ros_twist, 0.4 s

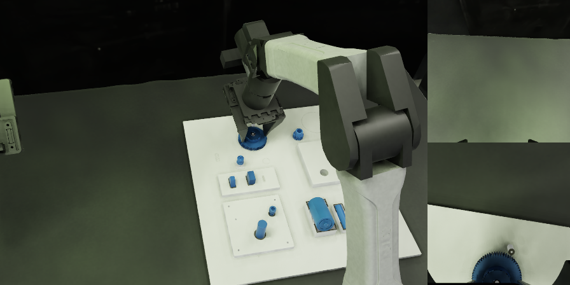R 433 -195 32, 30 4 -95, 13 -99 0, 50. L 332 253 215, 70 1 -72, 1 -100 0, 73. Camera -107 12 714, 61 -14 -78, -20 -98 2

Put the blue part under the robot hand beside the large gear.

right_twist: {linear: {x: 0.024, y: -0.089, z: 0.061}, angular: {x: 0.01, y: -0.28, z: -0.22}}
right_gripper: {position: 0.050}
left_twist: {linear: {x: 0.000, y: 0.000, z: 0.000}, angular: {x: 0.00, y: 0.00, z: 0.00}}
left_gripper: {position: 0.073}
